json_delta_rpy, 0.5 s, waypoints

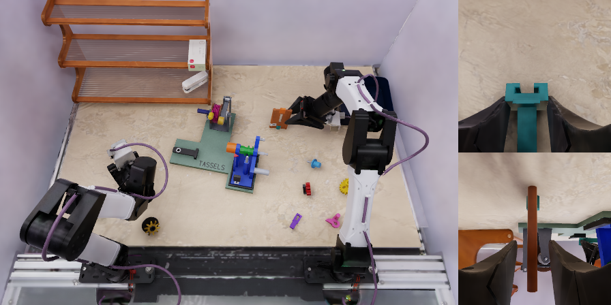R 475 -201 65, 5 50 -87, -100 9 0, 34. L 297 322 33, 74 54 -40, 59 -81 -1, 40. Camera -154 12 966, 48 -1 -88, 0 -100 1

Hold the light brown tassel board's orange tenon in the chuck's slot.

{"right": {"position": {"x": 0.6, "y": 1.4, "z": -7.8}, "rotation": {"roll": 0.5, "pitch": 0.4, "yaw": 0.3}}, "left": {"position": {"x": -0.1, "y": 0.0, "z": -0.1}, "rotation": {"roll": 0.0, "pitch": -0.2, "yaw": -0.8}, "grip": 0.00}}
